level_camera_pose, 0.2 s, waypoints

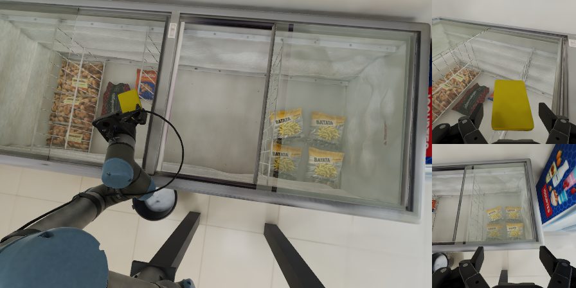R 435 322 -166, 5 88 47, 99 2 -15, 88. L -376 694 196, -26 59 77, 95 0 32, 87. Camera 741, -6 99 10, 100 7 0
R609580209505588547599502485088 L406674299474559577595500532087

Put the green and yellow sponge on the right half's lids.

L406677299474559577595500532088
